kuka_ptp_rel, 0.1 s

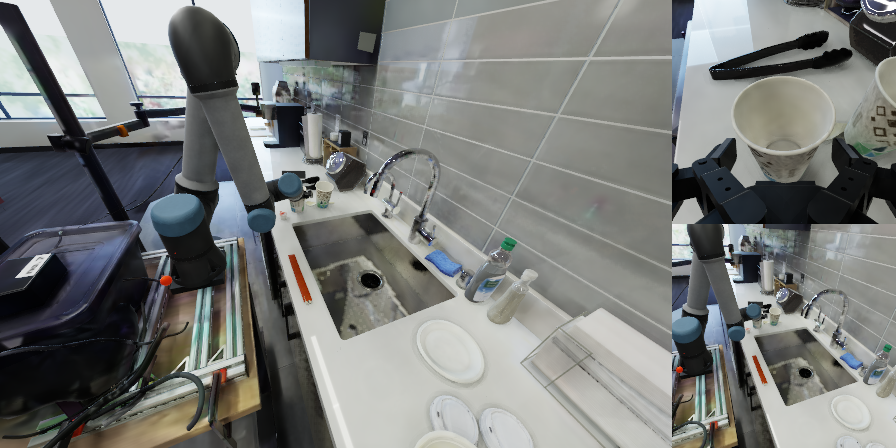R joints -186 -71 151 -183 -36 -75, 368 298 88, 21 79 -58, 97 -25 0, 85. Camera 201 -607 565, 31 77 -56, 94 -34 5

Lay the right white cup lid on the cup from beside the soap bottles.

PTP_REL {A1 -2.17, A2 -4.09, A3 0.23, A4 6.97, A5 0.01, A6 -3.77}
GRIP(84.8)
